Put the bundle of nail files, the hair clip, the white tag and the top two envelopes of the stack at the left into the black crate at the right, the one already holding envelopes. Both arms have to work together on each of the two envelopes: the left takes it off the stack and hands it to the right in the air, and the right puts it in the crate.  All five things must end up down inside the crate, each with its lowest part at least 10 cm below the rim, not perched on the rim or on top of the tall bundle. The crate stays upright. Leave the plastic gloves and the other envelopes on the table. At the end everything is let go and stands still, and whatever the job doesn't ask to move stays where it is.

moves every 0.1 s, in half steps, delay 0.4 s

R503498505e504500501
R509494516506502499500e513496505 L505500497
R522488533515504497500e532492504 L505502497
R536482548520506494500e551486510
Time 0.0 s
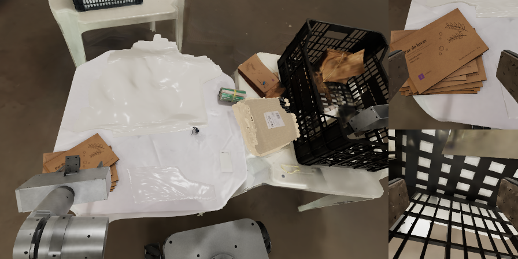C561 R668649335499600498597501523078e690637277 L452647293487583554598503519078e469639180

R545472560526506493500e565480513
R552462567530506492500e579472511
R555452574533506490500e591462514
R554440576536504491500e600452511
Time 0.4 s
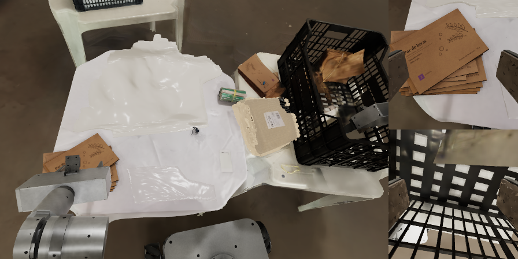C561 R672647340501600505598498521078e695636278 L452647293487583554598503519078e469639180

R553430575538502491500e609440507
R543424570536498493500e611426505
R535418562536496495500e612412501
R522416553534494494500e611398495
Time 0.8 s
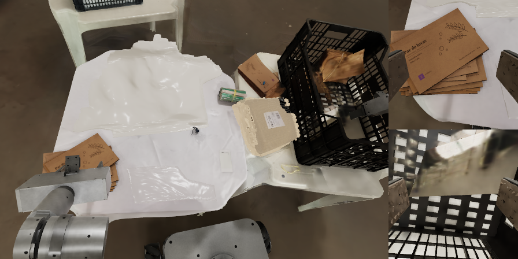C561 R684638355508595529598487515078e713628280 L452647293487583554598503519078e469639180

R508420540529490496500e603384494
R494426529525488499500e594372486
R483436515520488502500e583362484
R475448501514486503500e569354479
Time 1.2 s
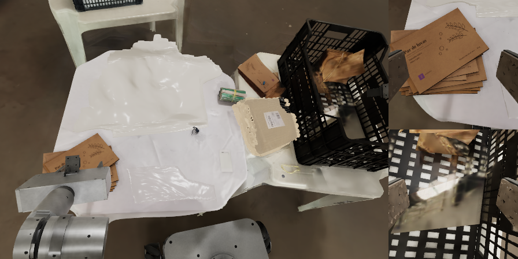C561 R692621369512583554597479512078e737611280 L452647293487583554598503519078e469639180

R469462490507486503500e556348476
R465476479503490507500e539346477
R465488471498492508500e523348476
R468496463495492507500e507350475
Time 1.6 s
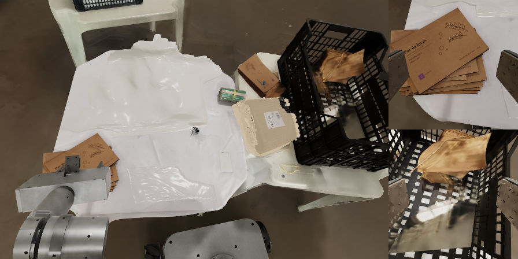C561 R690607375507573568596477516078e755587278 L452647293487583554598503519078e469639180

R471502460492496509500e492356476
R475508459490500508500e481364480
R478512457488502508500e471376482
R481512460488504510500e465386483
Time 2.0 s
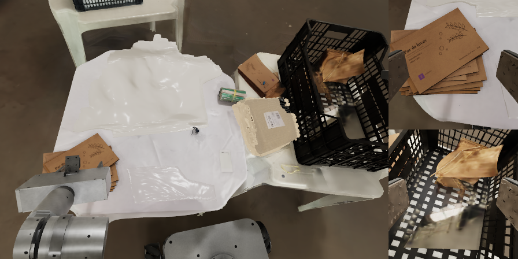C561 R682601370496572569595482524078e763551273 L452647293487583554598503519078e469639180

R485510464488506510500e455378481
R494512466489506506500e456406487
R493510472491506506500e463432491
R494508478493508505500e469448494
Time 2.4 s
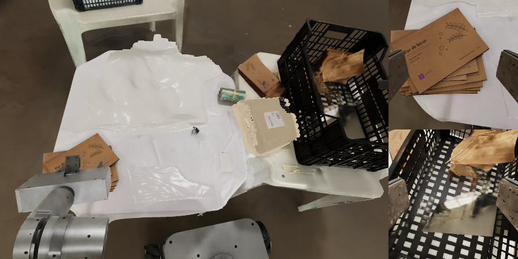C561 R677603361492576564596489525078e761527269 L452647293487583554598503519078e469639180

R495506485495506503500e476464497
R498502491e488482498
Re496494497
hold
